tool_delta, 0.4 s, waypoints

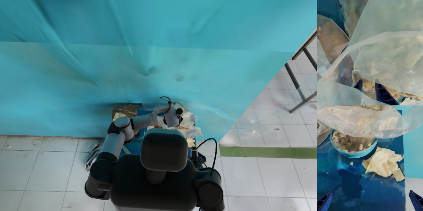R 234 1188 373, -8 56 82, 100 1 9, 103. L 140 1147 574, 18 92 35, 97 -22 8, 19. Camera 1277, 2 85 53, 100 -3 0

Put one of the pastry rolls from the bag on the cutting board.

L500497501500500500491
